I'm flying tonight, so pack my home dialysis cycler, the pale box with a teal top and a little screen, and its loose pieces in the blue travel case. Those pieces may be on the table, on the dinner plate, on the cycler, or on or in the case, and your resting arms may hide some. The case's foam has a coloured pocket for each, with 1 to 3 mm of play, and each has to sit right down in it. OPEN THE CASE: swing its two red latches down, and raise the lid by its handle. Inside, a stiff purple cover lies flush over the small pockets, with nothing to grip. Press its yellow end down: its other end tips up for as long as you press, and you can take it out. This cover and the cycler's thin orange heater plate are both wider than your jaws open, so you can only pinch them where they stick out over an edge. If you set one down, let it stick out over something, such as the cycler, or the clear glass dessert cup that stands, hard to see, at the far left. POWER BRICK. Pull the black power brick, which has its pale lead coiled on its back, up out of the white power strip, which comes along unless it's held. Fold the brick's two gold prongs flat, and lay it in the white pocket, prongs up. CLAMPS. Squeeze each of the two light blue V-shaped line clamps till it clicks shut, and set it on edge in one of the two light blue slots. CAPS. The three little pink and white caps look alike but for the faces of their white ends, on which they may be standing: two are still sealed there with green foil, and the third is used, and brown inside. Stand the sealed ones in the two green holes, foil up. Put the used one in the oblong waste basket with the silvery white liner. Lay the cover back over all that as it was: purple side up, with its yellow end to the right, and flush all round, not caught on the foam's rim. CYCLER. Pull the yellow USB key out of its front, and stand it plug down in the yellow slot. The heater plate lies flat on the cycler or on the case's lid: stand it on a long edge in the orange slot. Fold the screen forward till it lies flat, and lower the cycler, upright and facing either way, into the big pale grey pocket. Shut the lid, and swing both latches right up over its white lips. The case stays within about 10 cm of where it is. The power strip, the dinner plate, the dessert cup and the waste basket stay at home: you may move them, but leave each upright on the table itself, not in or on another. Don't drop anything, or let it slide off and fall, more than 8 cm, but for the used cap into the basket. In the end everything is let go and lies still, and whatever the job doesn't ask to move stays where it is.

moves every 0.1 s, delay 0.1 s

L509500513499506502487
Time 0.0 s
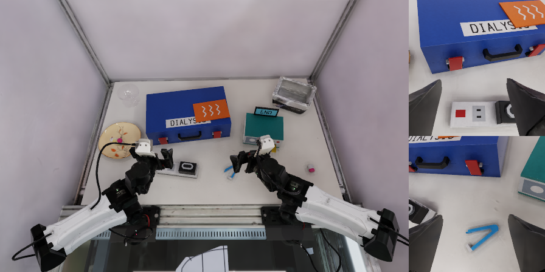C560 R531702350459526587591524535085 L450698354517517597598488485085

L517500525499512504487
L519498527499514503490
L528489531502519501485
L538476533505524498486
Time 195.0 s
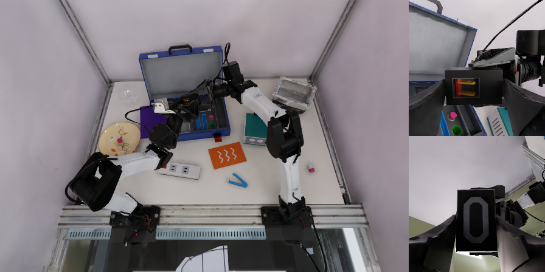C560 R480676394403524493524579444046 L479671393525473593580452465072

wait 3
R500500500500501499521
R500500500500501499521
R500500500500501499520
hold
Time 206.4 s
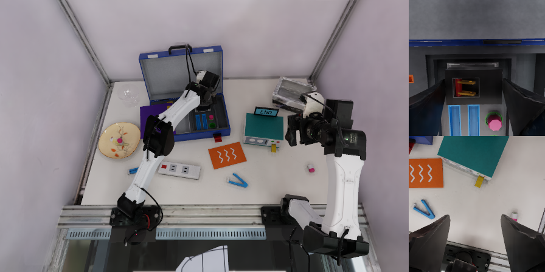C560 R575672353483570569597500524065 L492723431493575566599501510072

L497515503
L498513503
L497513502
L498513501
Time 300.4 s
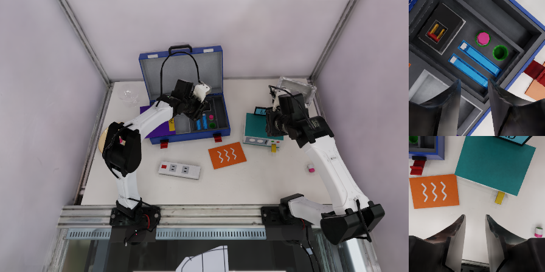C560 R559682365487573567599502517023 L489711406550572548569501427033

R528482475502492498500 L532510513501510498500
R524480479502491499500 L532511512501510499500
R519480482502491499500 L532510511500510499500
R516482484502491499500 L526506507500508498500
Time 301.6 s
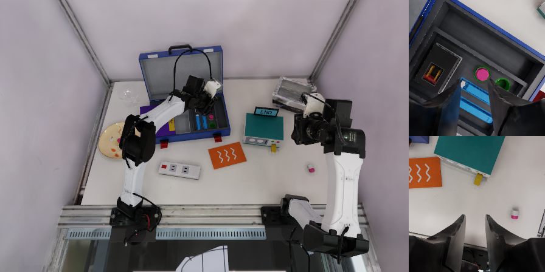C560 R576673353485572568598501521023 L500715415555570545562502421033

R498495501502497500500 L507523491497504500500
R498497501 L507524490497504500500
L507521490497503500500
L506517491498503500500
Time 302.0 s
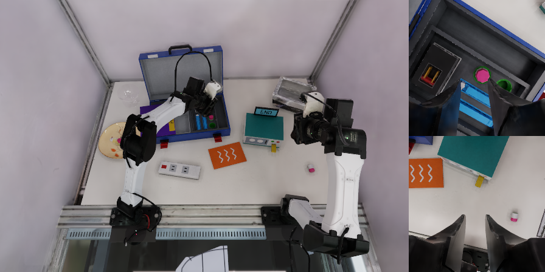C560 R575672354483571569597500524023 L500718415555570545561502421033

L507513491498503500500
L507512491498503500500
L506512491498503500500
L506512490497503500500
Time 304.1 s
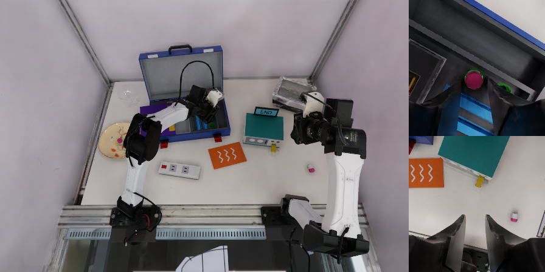C560 R575672354482571569597500525023 L502728413556571541559500419033

hold
hold
hold
L500500500500500500468
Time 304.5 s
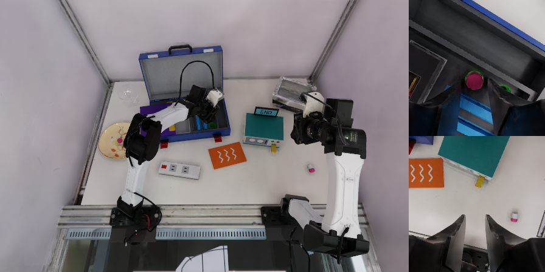C560 R575672354482571569597500525023 L502728413557571542559500419033

L500500500500500500468
L500500500500500500478
L500500500500500500478
L500500500500500500478
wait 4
R487500500501502507500 L498486501
R475500499502504514500 L497471501
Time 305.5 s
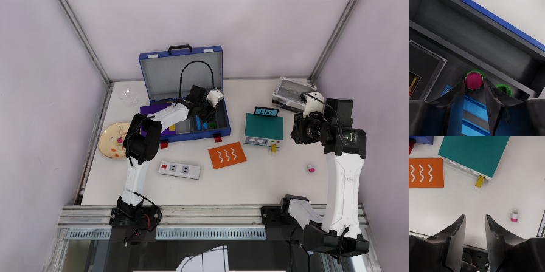C560 R575672354482571569597501524023 L502728413557571542559500419023

R465501498503507521505 L495462494496498495490
R460501497503509525505 L494453488492497491490
R460498499503511527507 L493450479488496485490
R460497501503512528500 L494443470483496480490
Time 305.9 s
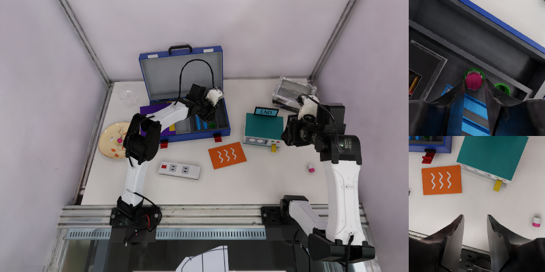C560 R566673353474566571597516520028 L502726413557571541560498420023

R461497503503513528505 L493442462480496477490
R462497504503513528500 L493447460479496476490
R463495504503514528505 L492455463478495477490
R465494506504515528500 L491460465478494477490
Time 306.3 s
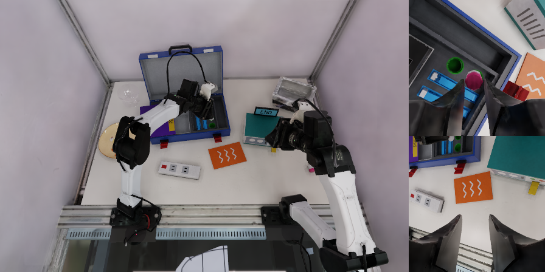C560 R553674351464557574591539514034 L501714405569564533560474424023

R465493507504516528505 L491459466478494477490
R466493508504517529500 L492455467480494477490
R467492509504518529505 L495449471482494476490
R469490510505518529500 L496447473484494475490
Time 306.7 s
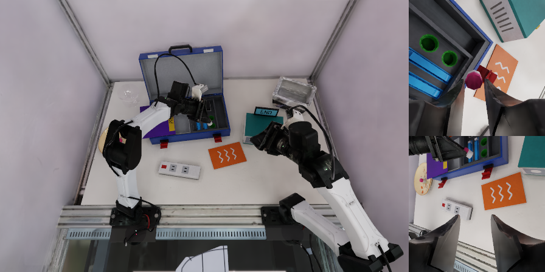C560 R540675350458546578580560508039 L498709395578558524558448437023

R470488510505519530500 L495448473484494475490
R471487511505519530500 L494450472484495475490
R471486510505519531500 L494450473484495475490
R472486511505519531500 L495449473484495475490
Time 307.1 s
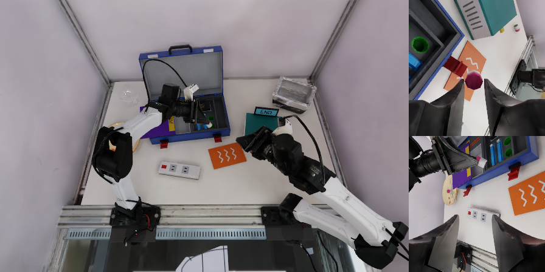C560 R527675349456534583564577502041 L496700386586546521550428452023

R472487511505519531500 L495449474484495475490
R472489511504519530500 L494448474484495475490
R472489509504519531500 L493448475484495475490
R472488508505518531500 L492449476484495475490
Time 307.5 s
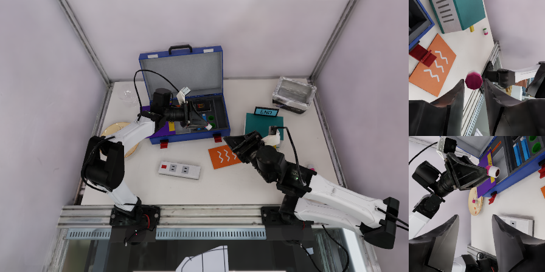C560 R516675350459521589543590498041 L495692378593531520536412470023

R484487508504515524500 L494458484490496481490
R488486507504514523500 L494459485491497482490
R490486506504513522500 L494462487492497484490
R488489503504511522500 L492465485491496484490
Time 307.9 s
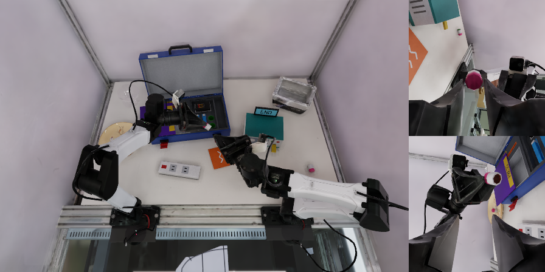C560 R507675351466511593524597497041 L494684372596518521521404484023

R492496502502508515500 L493469490494497488490
R497496502501507511500 L493470492496497489490
R501493501501506510500 L494473494497497491490
R499496500501505508500 L494477493496497491490
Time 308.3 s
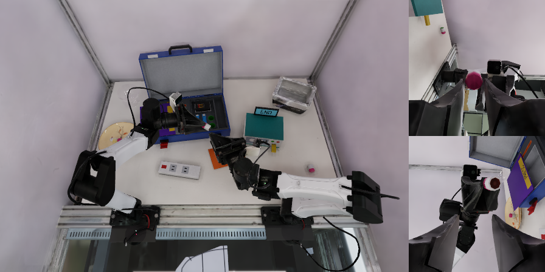C560 R503673352471504596510600498041 L494679369597510522512401492023

R496501500501504505500 L494478493497497492490
R496502499500503504500 L494479494497497492490
R497502499500503504500 L494479494497497492490
R497502498500502504500 L495479494497497493490
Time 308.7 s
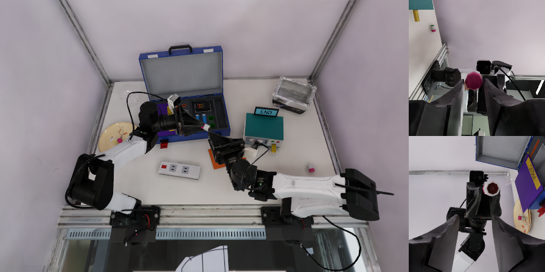C560 R501672352474502597503600499041 L493677366597505523506400498023

R498502498500502502500 L495482496499497494490
R499503498 L496484499501497496490
R501503499 L497487500501497497490
R501503499 L497488501501497498490
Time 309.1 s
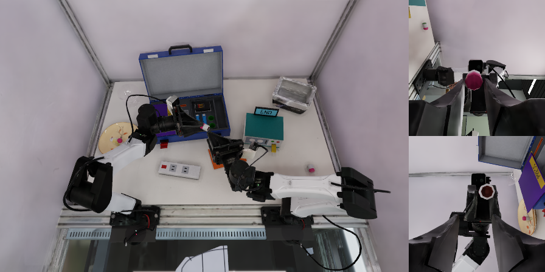C560 R500672352475500597500600499041 L492675365597502523502400501023

R500504499 L497489501501497498490
R500504499 L497489501502497498490
R500504499 L498491501502498498490
R500504499 L498494502
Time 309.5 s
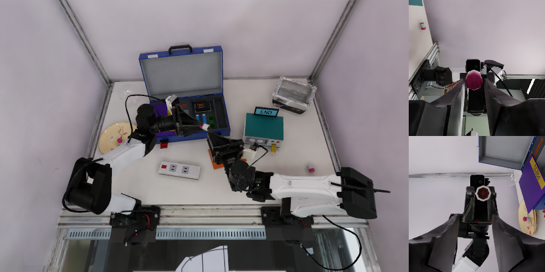C560 R500672352476500597500600499041 L492673364597501524501400500023

R500503499 L499499503
R500503499 L499501503
R500503500 L499501502
R500503500 L499501502
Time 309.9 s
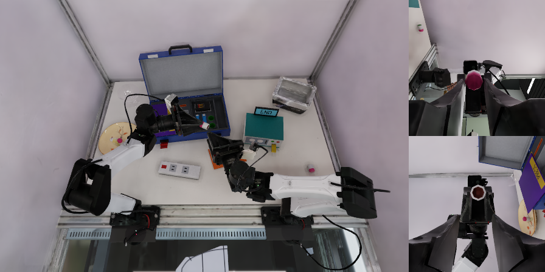C560 R500672352476500597500600499041 L492671365597499525500400499023

R500503500 L499502501
R500503500
R500502500
R500502500
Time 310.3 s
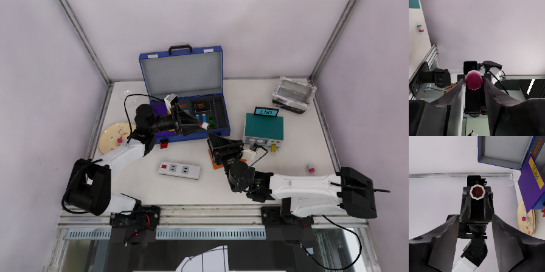C560 R500672352476501597501600499041 L492672365597499525500400499023

hold
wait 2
R498501510
R496501518
R495501520
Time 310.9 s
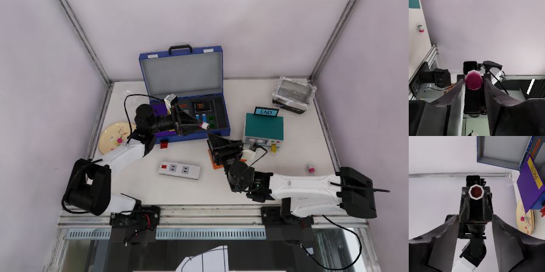C560 R500673353476502597502600499041 L492672365597500525500400500023

R494495519
R492487514502497505500
R492483513503497506500
R492481512503497506500
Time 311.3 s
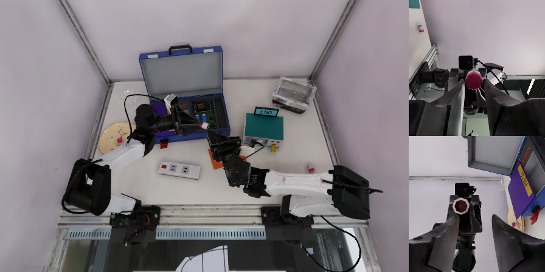C560 R500678358478505597507600497041 L492672365597500525500400499023

R492479508503498506500
R492477508503498506500
R492476509503498507500
R493476511504498507500
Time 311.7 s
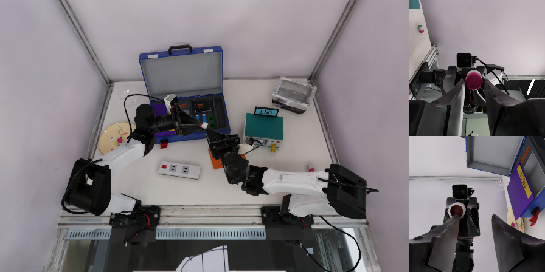C560 R499679360477505597507600496041 L491672365597499526500400499023

R494476512504498507500
R494476509504499507500 L502500497
R495475507504499506500 L502500496
R496475506504499506500 L502500495
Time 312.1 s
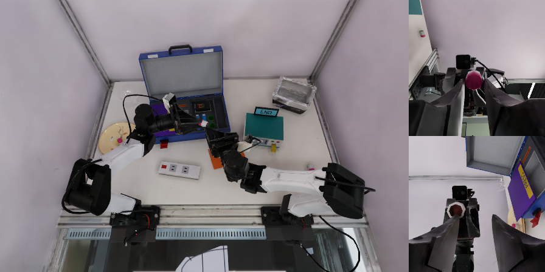C560 R498679362476505597506600496041 L491672367596499529500400499023

R497475505504499506500 L501500496
R497475505504499506500 L501500496
R497475505504500506500 L501500496
R497476505503500506500 L502501496
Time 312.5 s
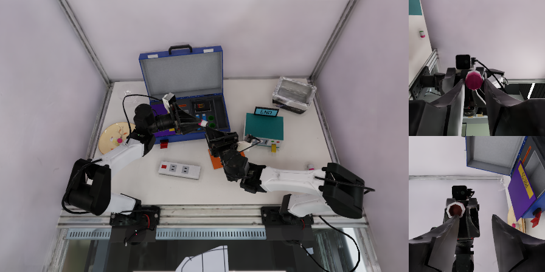C560 R498679362476505597506600497041 L491671367596499529499400499023

R498477504503500506500 L502502495499503501490
R499480503503500506500 L503503494498503502490
R500482502503500506500 L504505494498504502490
R501483501502501507500 L504505493498504502490
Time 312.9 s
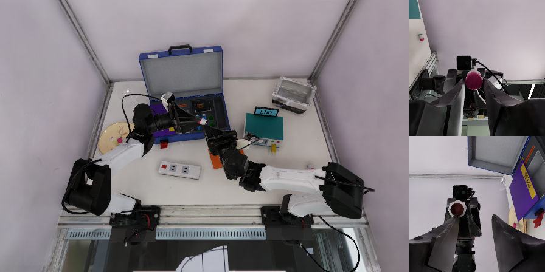C560 R497677363475504597507600497041 L490670368595498531498400498023

R501485501502501507500 L504506492498504502490
R501486500502501507500 L504507492497504502490
R501487500502501506500 L504508492497504503490
R501488500502501506500 L504509492497504503490
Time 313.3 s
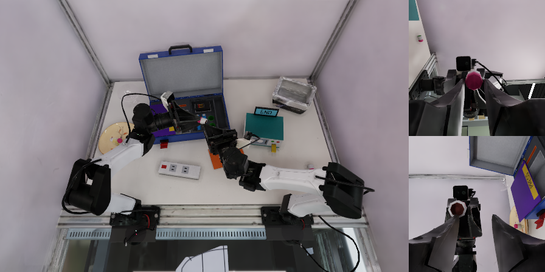C560 R497677363475504597507600498041 L490669368595497531498400497023

R501489500502501505500 L504509492497504503490
R501490500501501505500 L504510492496505503490
R502496500 L504511491496505503490
R502522498497500493500 L501508498498501502490
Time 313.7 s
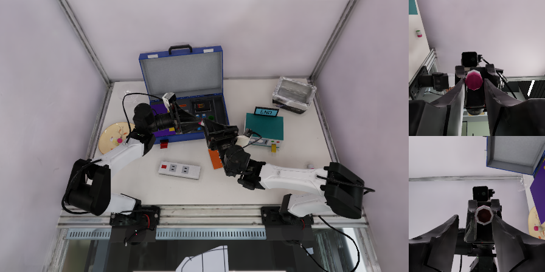C560 R497668364476497597496600502042 L491670367596497528498400497023

R500500500500500500500 L501508498497501502490
L501508499497501502490
L501507499498501502490
L500507499
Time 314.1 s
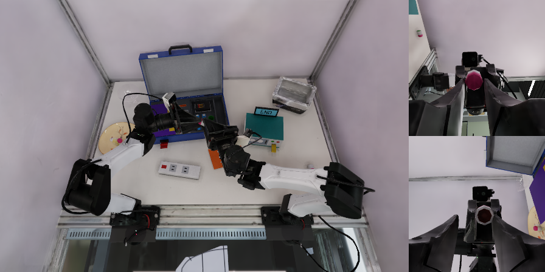C560 R496668364476497597496600502042 L491670366596498528499400498023

L500506499
L500505499
R500498500 L500504499
R500498500 L500504499
R501498494 L500504499
R502498488 L500504499
R504500483 L500504499
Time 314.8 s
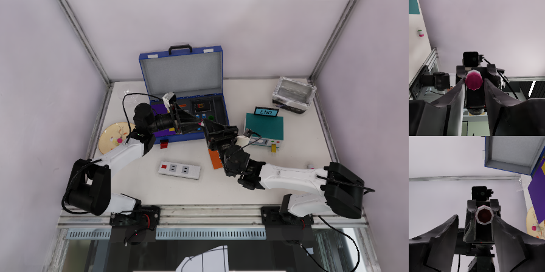C560 R496669364476497597497600502043 L491670366596499527499400498023

R507501480500500500500 L500504499
R508502479 L500503502
R509503479500499499500 L499501506499496500490
R508506481499499498500 L497501511500494500490
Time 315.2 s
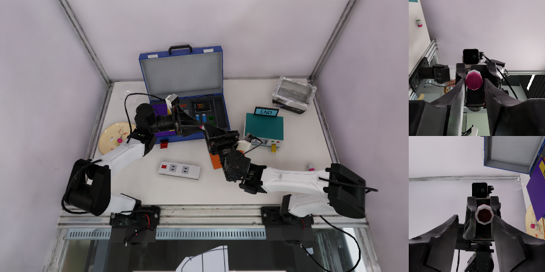C560 R497670360477498597496600502043 L492671363598500520500400499023

R508507483499499497500 L496501513500493500490
R507509484499499496500 L496500514500492500490
R506509488499499496500 L496500514500492499490
R505515489498500493500 L496498512500493499490
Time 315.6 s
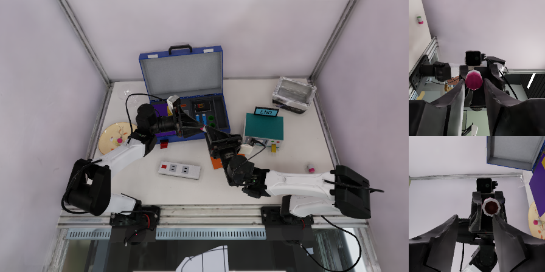C560 R499666356477495597491599503043 L492673363598502521502400502023

R499534490496499485500 L499488505504497497490
R494546489495498480500 L500482499506500496490
R494548489495498479500 L501482497506502496490
R495548491495498479500 L501483496506502496490
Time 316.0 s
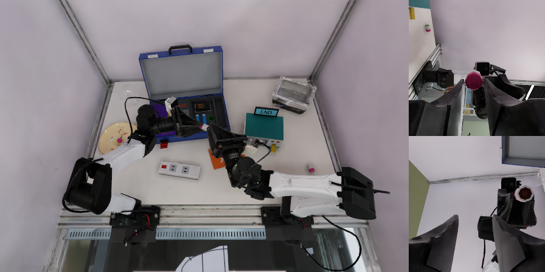C560 R501661354478491597482598505043 L491676366596504527503400505023

R495547493495498478500 L501484496506502497490
R495547495495497478500 L501487497504502498490
R494547495495497478500 L501490497503502498490
R493548495495497478500 L501492498
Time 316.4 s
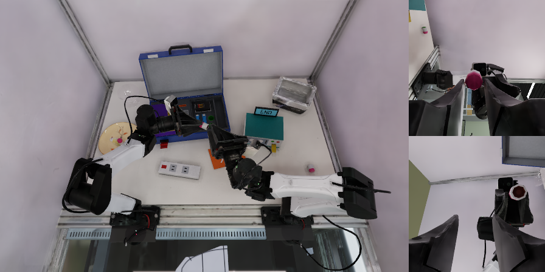C560 R502660353479491597481598505043 L491674366596502527501400501023

R492550496495497477500 L501493498
R492547496495497478500 L501496498
R493538498496498481500 L501498498
R494529499497499484500
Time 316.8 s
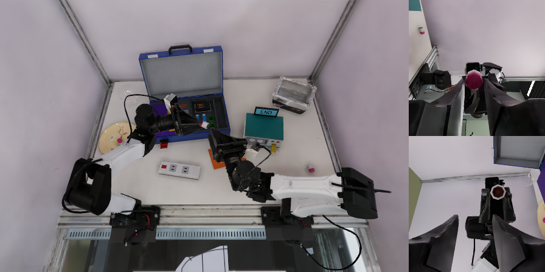C560 R502666352478495597488599503043 L491672366597500526500400499023

R495522499498499487500
R497517500498499490500
R499511500499499492500
R499507500499499495500
